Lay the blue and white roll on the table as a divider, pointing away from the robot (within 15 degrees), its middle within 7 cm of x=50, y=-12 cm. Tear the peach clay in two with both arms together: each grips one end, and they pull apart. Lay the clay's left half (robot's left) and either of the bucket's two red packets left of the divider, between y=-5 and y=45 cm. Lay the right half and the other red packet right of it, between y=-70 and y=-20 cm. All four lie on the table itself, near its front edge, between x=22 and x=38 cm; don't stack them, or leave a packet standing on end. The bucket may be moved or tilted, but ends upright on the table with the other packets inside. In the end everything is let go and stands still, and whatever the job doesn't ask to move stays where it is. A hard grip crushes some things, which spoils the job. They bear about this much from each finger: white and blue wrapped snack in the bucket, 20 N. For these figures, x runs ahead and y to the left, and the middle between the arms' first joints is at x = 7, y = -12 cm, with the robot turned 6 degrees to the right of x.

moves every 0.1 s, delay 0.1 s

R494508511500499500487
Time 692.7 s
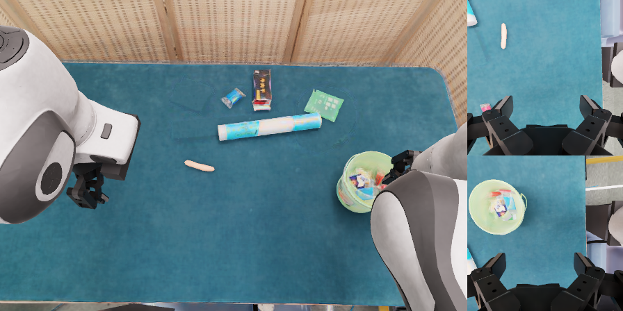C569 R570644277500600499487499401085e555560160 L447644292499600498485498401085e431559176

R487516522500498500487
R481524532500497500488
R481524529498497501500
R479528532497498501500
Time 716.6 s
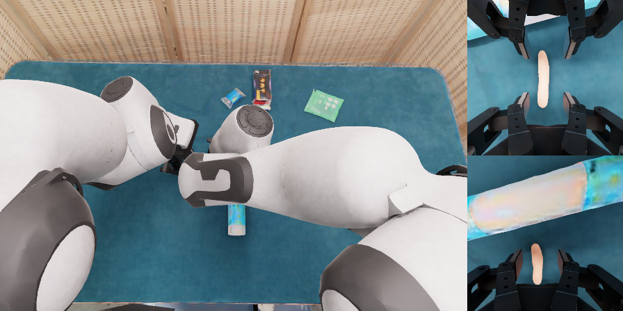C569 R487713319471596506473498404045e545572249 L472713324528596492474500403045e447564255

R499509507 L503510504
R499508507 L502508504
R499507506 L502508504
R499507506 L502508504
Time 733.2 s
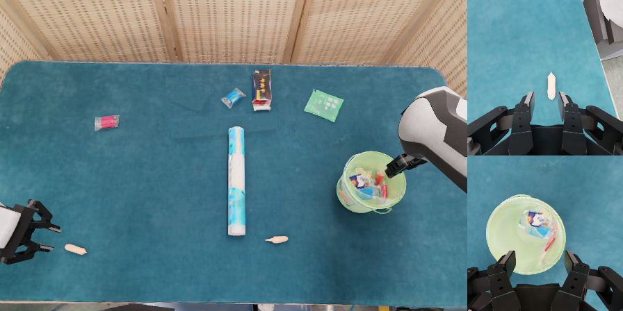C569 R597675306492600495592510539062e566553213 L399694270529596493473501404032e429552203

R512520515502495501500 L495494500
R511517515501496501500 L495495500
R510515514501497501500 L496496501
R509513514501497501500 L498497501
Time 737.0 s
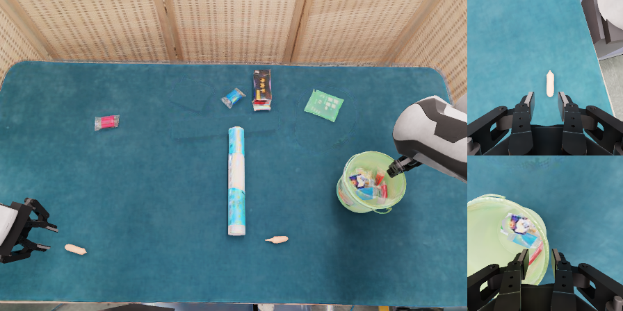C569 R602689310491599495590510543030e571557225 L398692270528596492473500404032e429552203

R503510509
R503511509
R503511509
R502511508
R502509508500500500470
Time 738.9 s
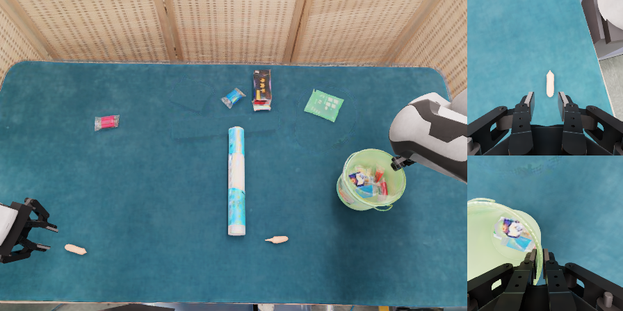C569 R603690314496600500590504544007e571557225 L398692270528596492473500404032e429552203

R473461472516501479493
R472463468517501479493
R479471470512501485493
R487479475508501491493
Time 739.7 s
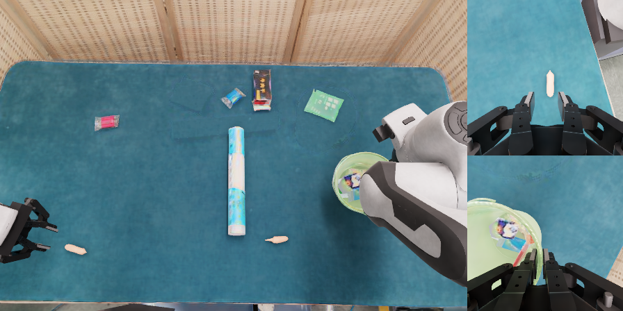C569 R596681308515598514589481542007e563552209 L398692270528596492473500404032e429552203

R516512507490509514493
R512515507490509514493
R511515505490509513493
R510513504491509513493
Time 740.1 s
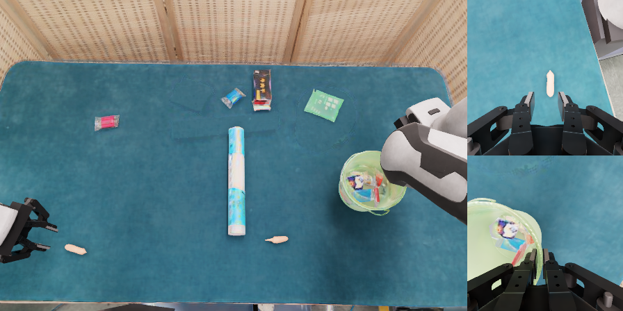C569 R601685309501600504594498535007e567554217 L398692271528596492473500404032e429552203

R508508502493507510493
R506504501496504506493
R503502499498502503493
R500501497
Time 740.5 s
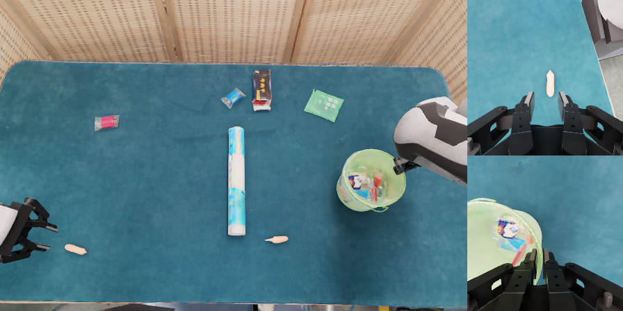C569 R604690311492600498596508528007e571557225 L398692271528596492473500404032e429552203

R498501496
R498503496
R498505496
R498507496
R498508496
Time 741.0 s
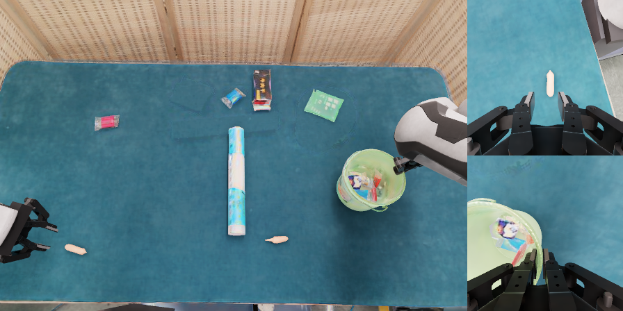C569 R604690311492600498596509528007e571557226 L398692271528596492473500404032e429552203

R498508496
R498508496
R497507496
R497507496
R497507496
R497507496
R497507496
R497507496
R497507496
R497507496
R497507496
R497507496
R497507496
R497507496499500501521
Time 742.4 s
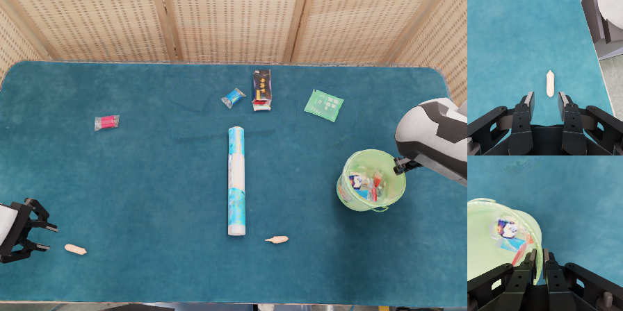C569 R605691311491600498596509528007e571557226 L398692270528596492473500404032e429552203

R497507496499500501521
R497507496499500501521
R497505497499500500510
R498499499
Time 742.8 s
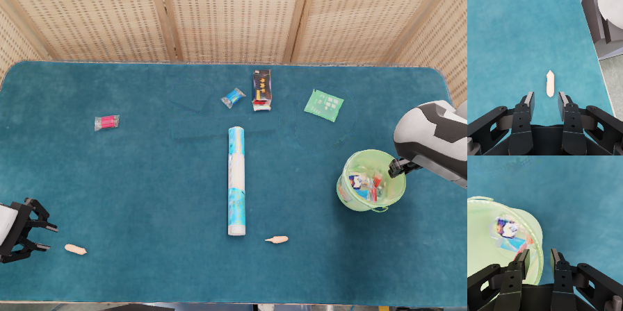C569 R604693310491600497596510527028e572558227 L398692271528596492473500404032e429552203

R498494500
R499492501
R499492500
R500492499
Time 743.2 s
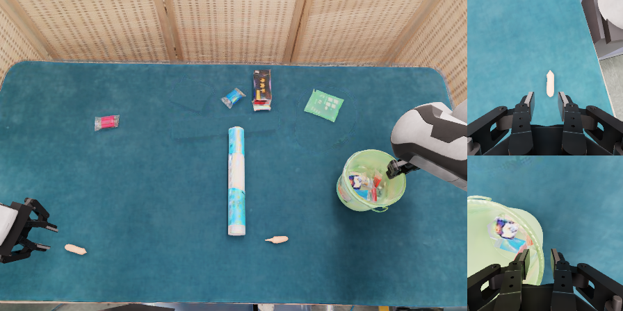C569 R604694310491600497596510528028e572558228 L398692271528596492473500404032e429552203

R500493499
R499494498
R500483497
R501472496
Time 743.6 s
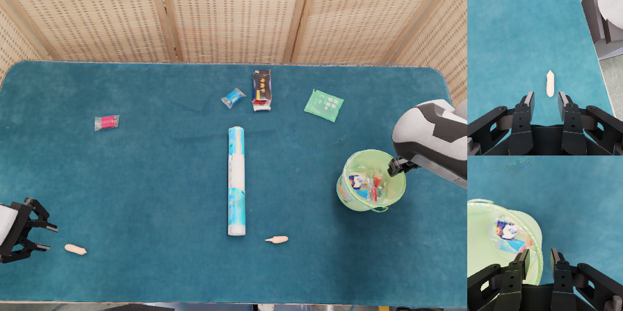C569 R604692311491600498596509528028e572558227 L398692271528596492473500404032e429552203

R499464494497504498500
R498460492496508495500
R495472488493513491500
R490486486491516489500
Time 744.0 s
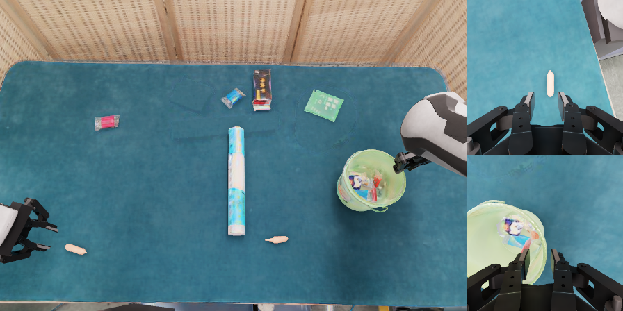C569 R604683310492600497597508523028e569555221 L398692271528596492473500404032e429552203

R486499485490518487500
R484508484489519487500
R485510483489520487500
R487509483490520487500
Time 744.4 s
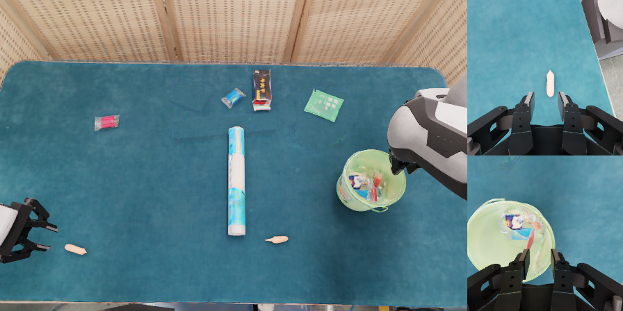C569 R600680307502599488600498504028e567554218 L398692271528596492473500404032e429552203

R490508484490518487500
R492507486491516488500
R494507489492513489500
R498507493494509492500
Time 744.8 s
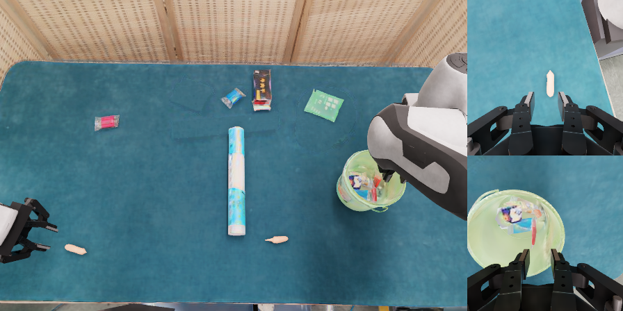C569 R596681303509597479599488488028e566554219 L398692271528596492473500404032e429552203

R499507495495508493500
R499508496495508493500
R498508495494509492500
R497509496493509492500
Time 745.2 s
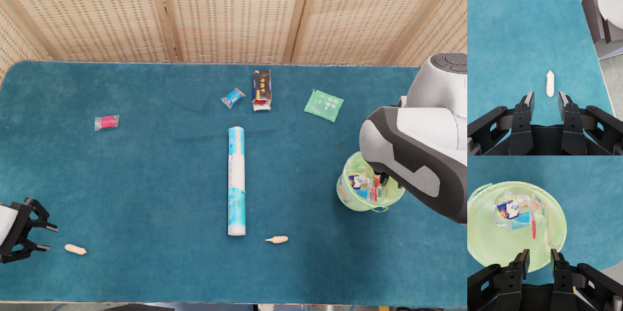C569 R593681300512596474596481477028e565554219 L398692271528596492473500404032e429552203

R498509499494506493500
R501508502496503495500
R504508505497501496500
R505508505497501497500
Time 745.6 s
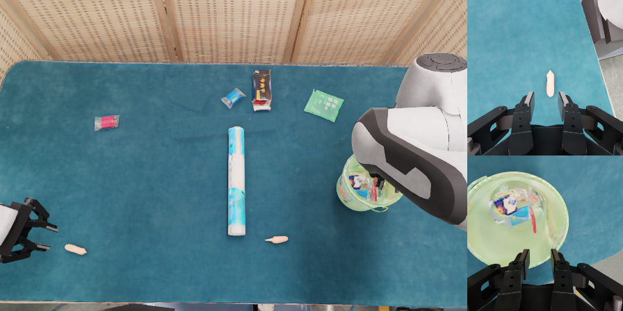C569 R591681298514594470593477472028e564554219 L398692271528596492473500404032e429552203

R505508505497500497500
R505508505497500497500
R504507505497500498500
R502506504
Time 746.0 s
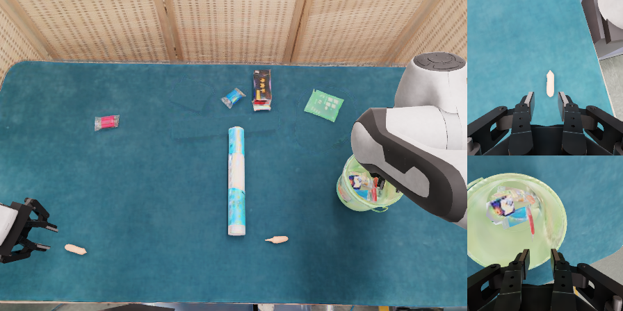C569 R592682298516594469593475472028e565555220 L398692271528596492473500404032e429552203

R501503503
hold
R501498499
R501497498
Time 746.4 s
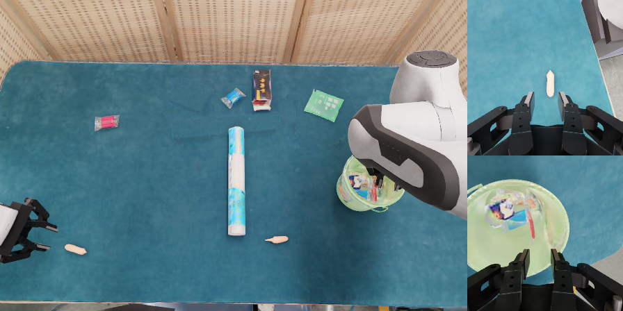C569 R593684299517593467592474473028e565556224 L398692271528596492473500404032e429552203

R501497497
R500497497
R500497498
R499497498
R499497498
R499497498
R500497497
R500498497
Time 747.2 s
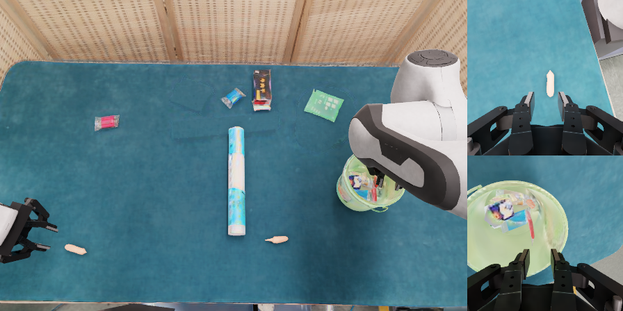C569 R593684300517593467592473472028e565556224 L398692271528596492473500404032e429552203

R500499497
R499501497
R499501498
hold
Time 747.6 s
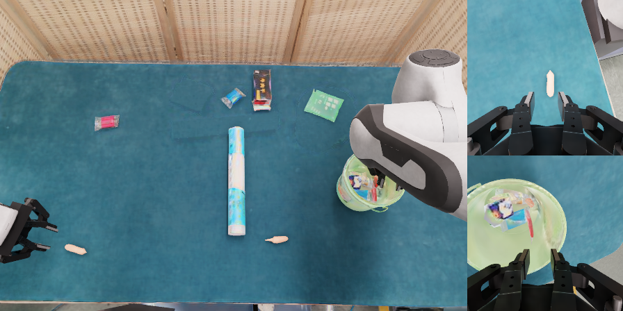C569 R593683299517593467592473472028e565556223 L398692271528596492473500404032e429552203

hold
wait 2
R501516504503496500500
R502530506504491500500
R502533505504491500500
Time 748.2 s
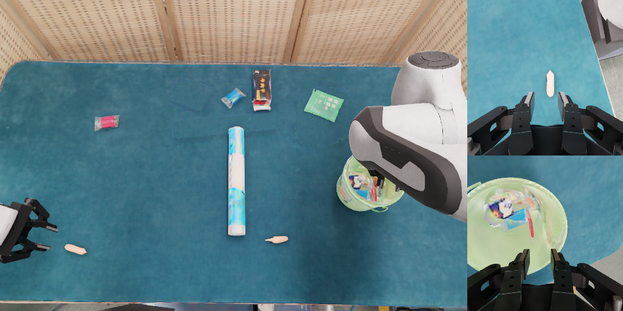C569 R593683299517593467592473473028e565555223 L398692271528596492473500404032e429552203

R502539504503492500500
R503540505502493500500
R504539507501494500500
R504533507501496501500
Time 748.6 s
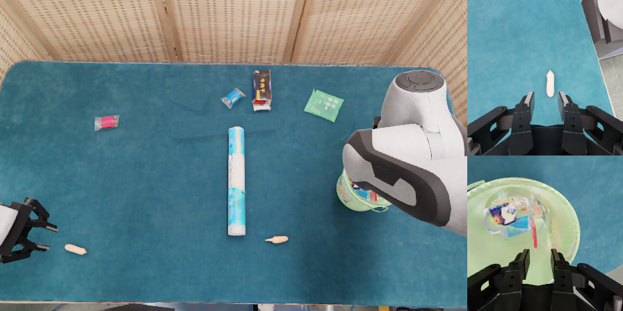C569 R593692299521594474594474480028e566556225 L398692271528596492473500404032e429552203

R503530507
R503526507
R503524506
R503522506
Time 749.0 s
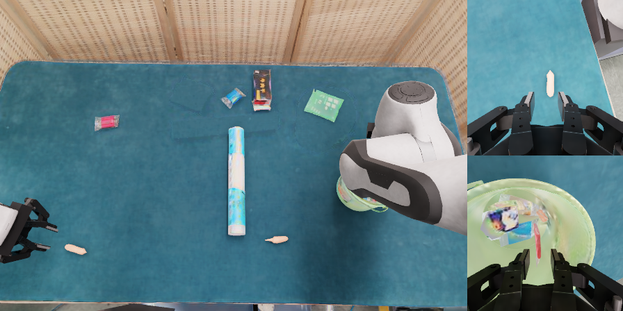C569 R593698300521595475595475482028e566558229 L398692271528596492473500404032e429552203

R503521505
R504521505
R504521505
R503520505
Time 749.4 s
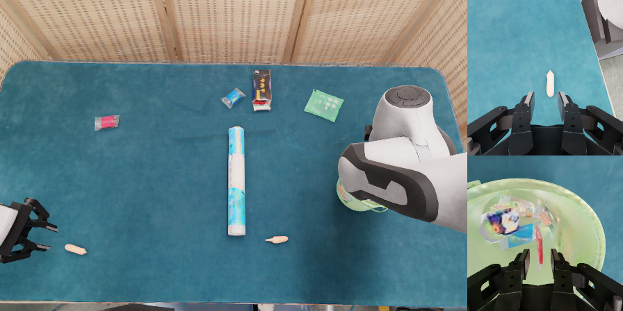C569 R593701300520595476595475483028e567559231 L398692271528596492473500404032e429552203

R503517506
R503515506
R503512506
R503511506
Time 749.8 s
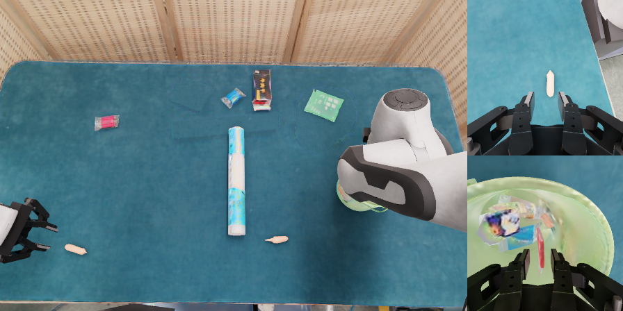C569 R593704299520595475596476484028e567560233 L398692271528596492473500404032e429552203

R503510506
R503510506
R503510506
R503508506
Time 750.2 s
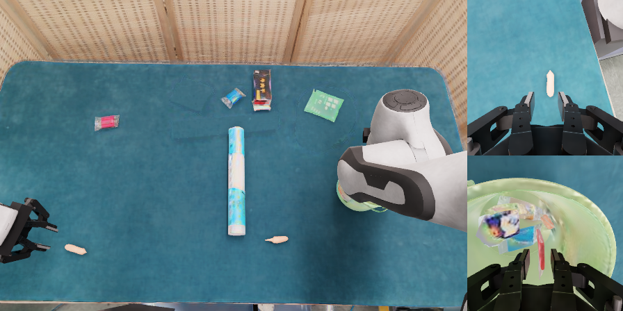C569 R593705300520595476595475483028e568560234 L398692271528596492473500404032e429552203

R502505505
R502502504
R501499502
R501497500
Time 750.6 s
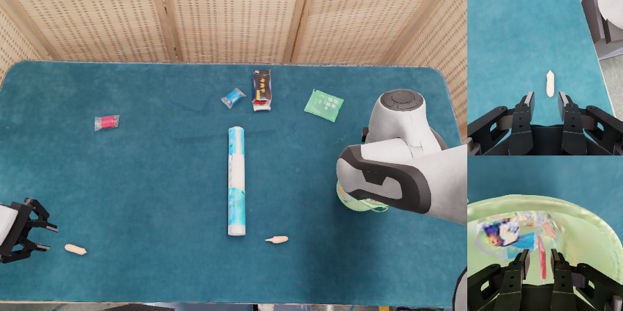C569 R593707301520595475595475483028e568562236 L398692271528596492473500404032e429552203

R500497498
R500497497
R500497497
R500497497
R500497497
R500497497
R499497497
R499497497
R499497497
R499497497
R499498497
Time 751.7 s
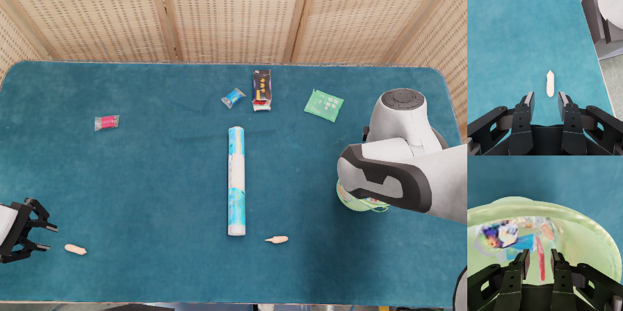C569 R594707301520595475595475482028e568562236 L398692271528596492473500404032e429552203

R499498498
hold
hold
hold
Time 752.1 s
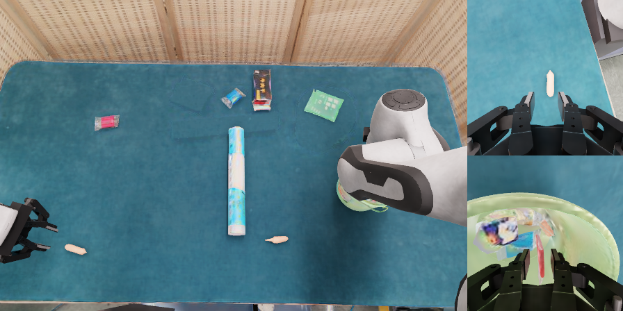C569 R594706301520595475595475482028e568561235 L398692271528596492473500404032e429552203

hold
hold
R500501501499499500472
R500501501499499500472
R500501501500499500473
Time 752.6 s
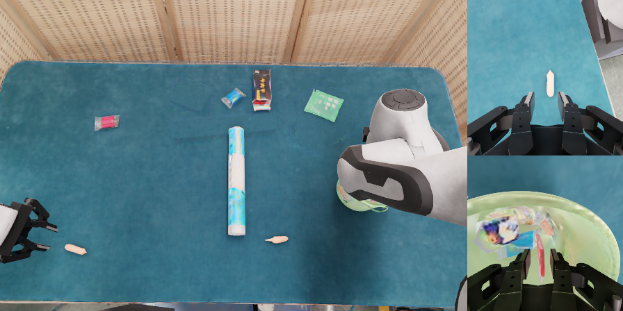C569 R594706301521595475595475483019e568561235 L398692271528596492473500404032e429552203

R500501502500500500489
hold
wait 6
R500490501
R500478501
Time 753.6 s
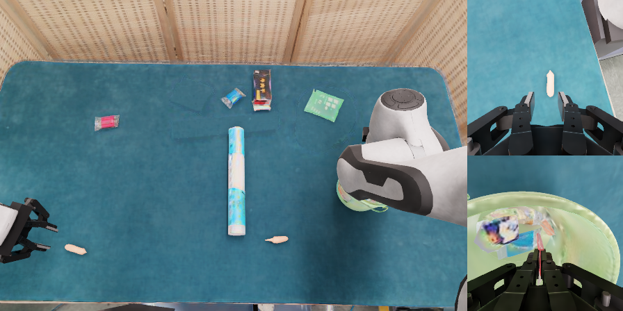C569 R594706301521595475595475483002e568561235 L398692271528596492473500404032e429552203

R500457500
R499438499
R497424497
R495418495
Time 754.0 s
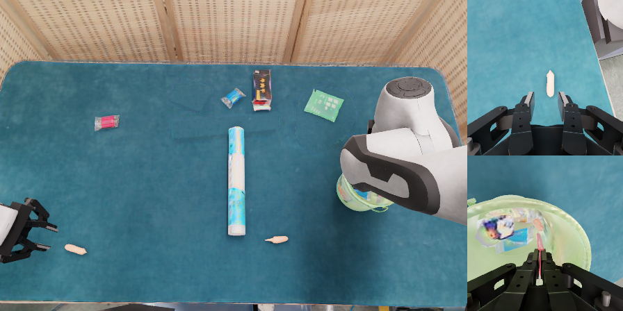C569 R595696302523594474595473483002e567559230 L398692271528596492473500404032e429552203

R493440494
R492465493
R492488494500500503498
R492502493499500503498
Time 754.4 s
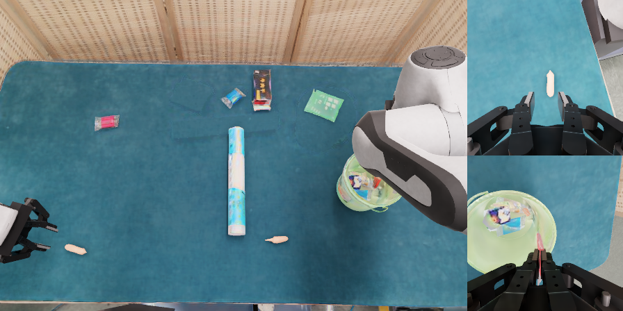C569 R596678303524594476594472483002e564554218 L398692271528596492473500404032e429552203

R492507493499501504498
R492506494499501504498
R494504496
R496502499
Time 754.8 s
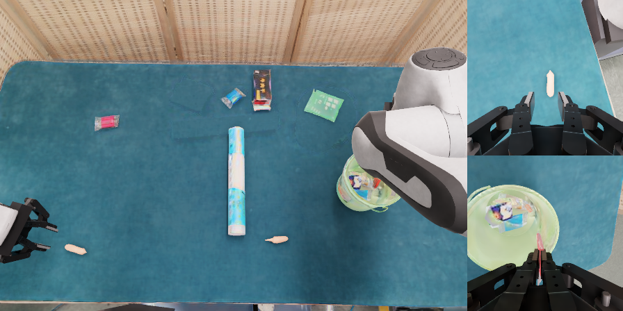C569 R594678301522594475595474483002e564554218 L398692271528596492473500404032e429552203

hold
hold
hold
hold
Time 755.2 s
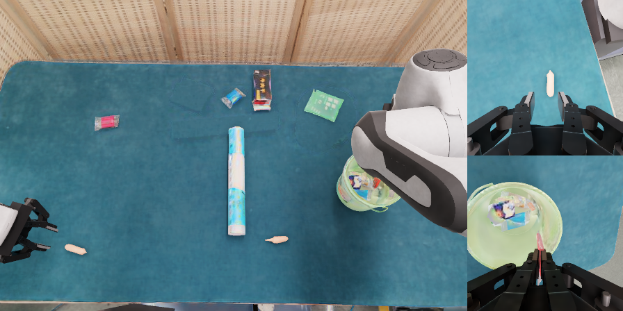C569 R594679301520595474595475483002e564554217 L398692271528596492473500404032e429552203

hold
R500476501
R500452501
R497440492503500506498
R494435483505501512498
R491456472508501518498
R492479464509502521498
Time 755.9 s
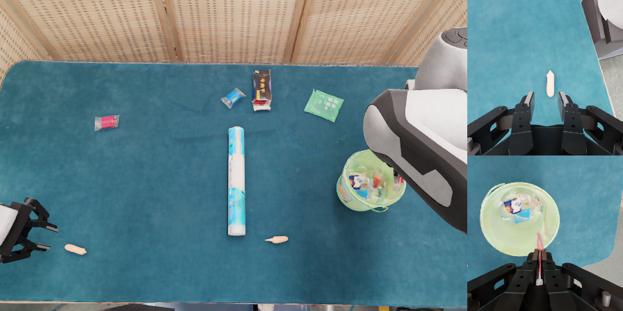C569 R592666301512597477597483482002e562552210 L398692271528596492473500404032e429552203

R492503458509502523498
R490519457509502524498
R489526459509502524498
R488527462510502524498
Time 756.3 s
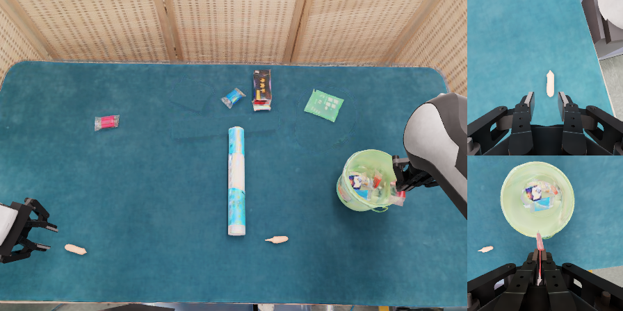C569 R589665291487598486597510480002e562551198 L398692271528596492473500404032e429552203

R487525463510502524498
R487523465511502524498
R486521465511502524498
R486520466510502524498
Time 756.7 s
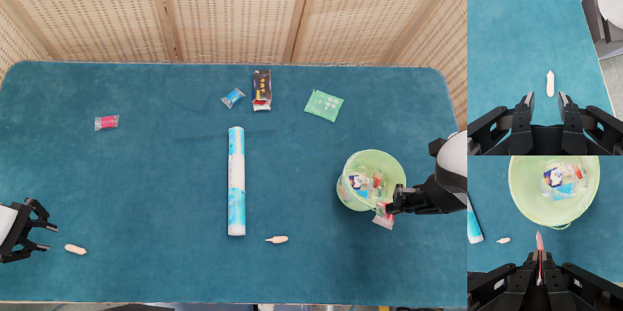C569 R585673281462592495591537480002e564551194 L398692271528596492473500404032e429552203

R485521466510502524498
R484522466510502524498
R483527466509502524498
R485533467507501524498
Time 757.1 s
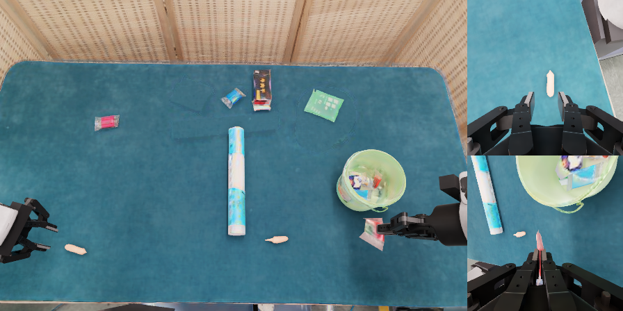C569 R582679273443582506581557484002e567551192 L398692271528596492473500404032e429552203

R490529475504500519498
R494536480502500515498
R496542485501499513498
R496545486500499512498
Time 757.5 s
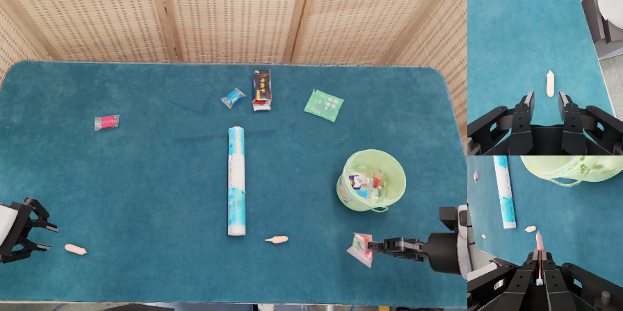C569 R577688265427567516566574489002e572552201 L398692271528596492473500404032e429552203

R498539488499498510498
R502537491498498506498
R505532496498498504498
R505527500498499503498
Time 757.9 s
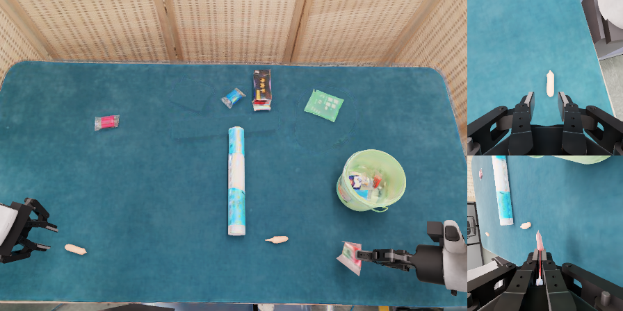C569 R576699261422561517560579490002e576556218 L398692271528596492473500404032e429552203

R503522501498498503498
R501519501498498503498
R501516501498498502498
R501514501
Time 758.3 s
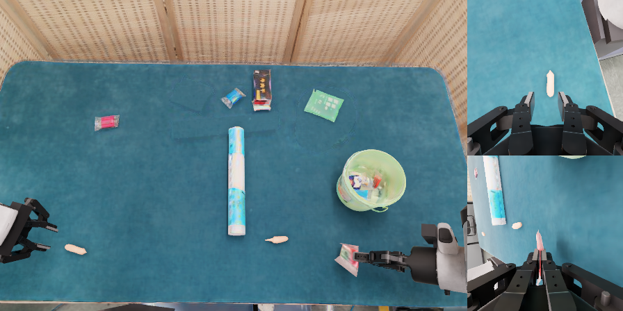C569 R576704261422560516559580490002e578559227 L398692271528596492473500404032e429552203

R501513501
R502513501
R502513500
R502511500
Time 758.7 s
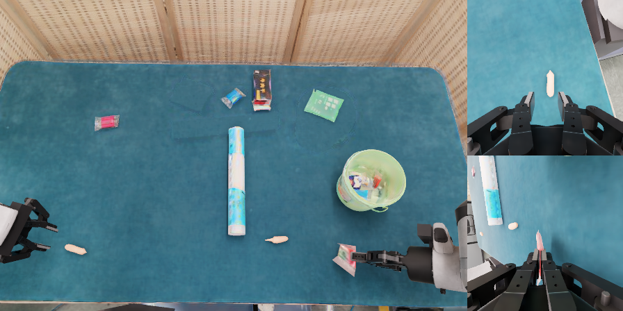C569 R576708261422560515559580490002e579561231 L398692271528596492473500404032e429552203

R502509500
R502506500
R502505501
R502504501
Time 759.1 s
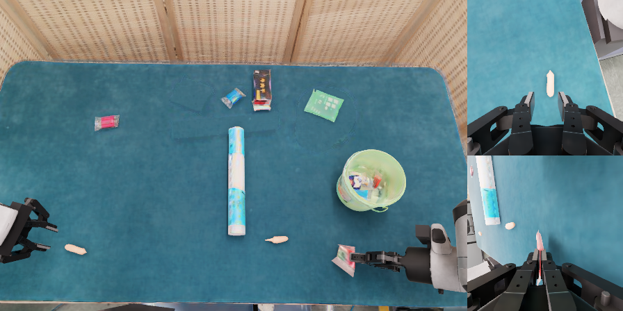C569 R576710261422560515559580490002e580562233 L398692271528596492473500404032e429552203

R502503501
R501503500
R501502500
hold
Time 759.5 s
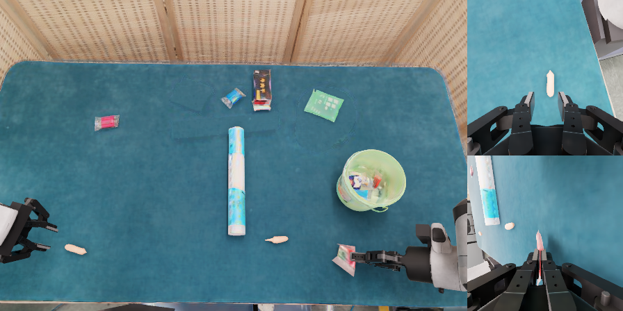C569 R576710261421560515559580490002e580563234 L398692271528596492473500404032e429552203

hold
hold
hold
hold
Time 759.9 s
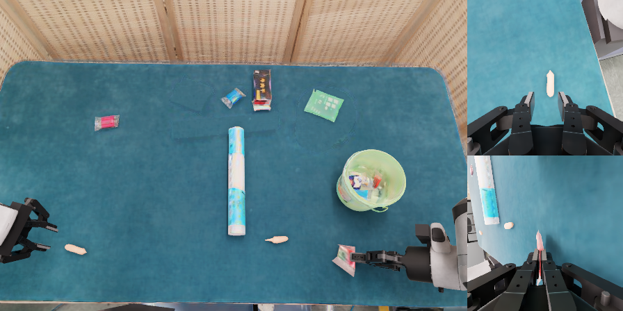C569 R577711261421559514558581489002e580564236 L398692271528596492473500404032e429552203

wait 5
R499498500501501500520
R499498500501501500520
R499498500501501500520
R499498500501501501507
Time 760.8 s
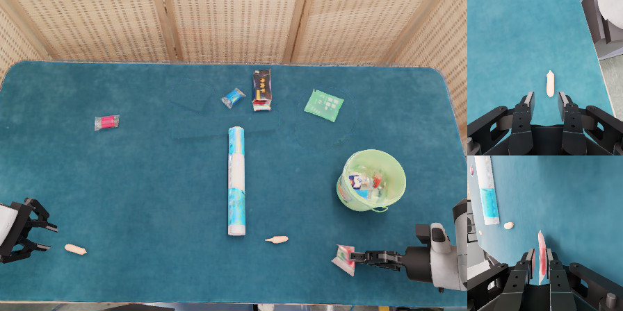C569 R577711261421559514558581489019e580564236 L398692271528596492473500404032e429552203

hold
hold
hold
hold
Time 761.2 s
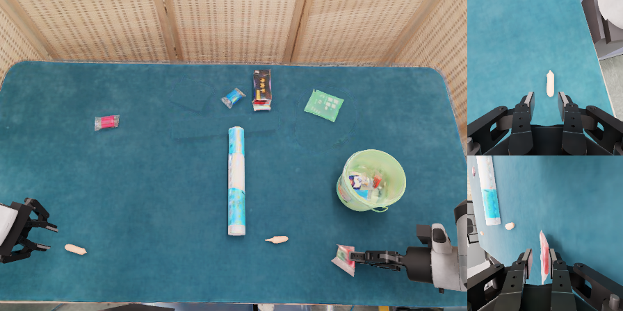C569 R577710261420558515558581490022e581564235 L398692271528596492473500404032e429552203

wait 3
R511491498
R523483496
R529466495
R532452494
R526437501499498496500
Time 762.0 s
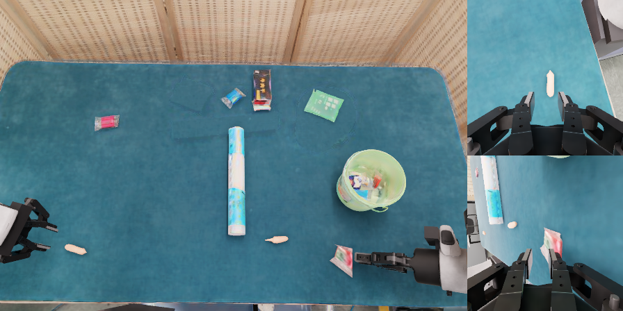C569 R580707260420558516557582491022e581562231 L398692271528596492473500404032e429552203

R517427508499497492500
R510434518500494485500
R504445525501492479500
R501464528501490475500
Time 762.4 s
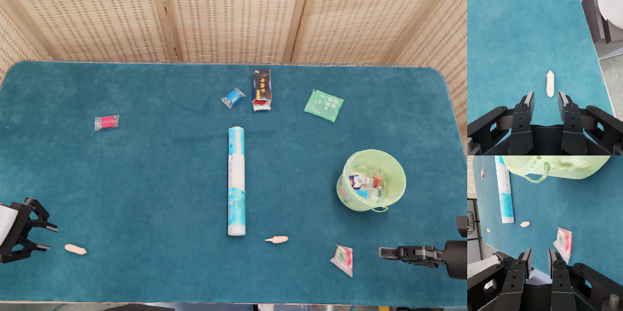C569 R588689263424563514563577493022e576555212 L398692271528596492473500404032e429552203

R499480529501489473500
R500491528500489473500
R503497527499489473500
R505499526499489473500
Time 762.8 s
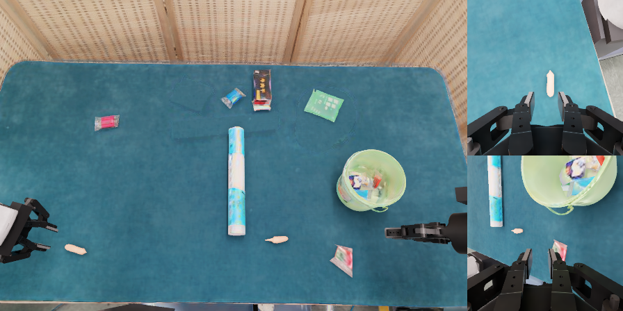C569 R588681271438578510578562501022e570552196 L398692271528596492473500404032e429552203

R506498527500489473500
R506497528501489473500
R506495529501489473500
R506494529502489474500
